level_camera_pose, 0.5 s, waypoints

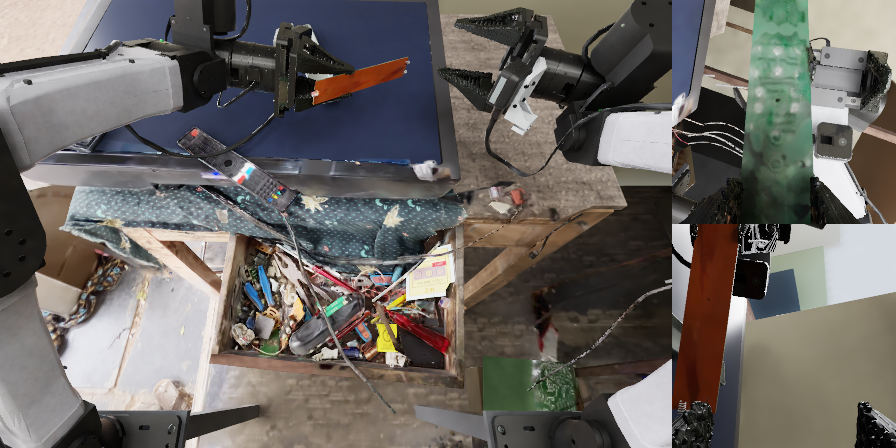R 153 305 399, -94 -3 34, 10 -98 19, 61. L 8 334 378, 99 15 -4, 16 -95 28, 30. Camera 554, -1 90 44, 100 1 0
R538576350406497534510402519061 L502584344599515496516405528030

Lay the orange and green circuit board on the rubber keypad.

R538575350405497531509402515061 L502572342599509493510402516023
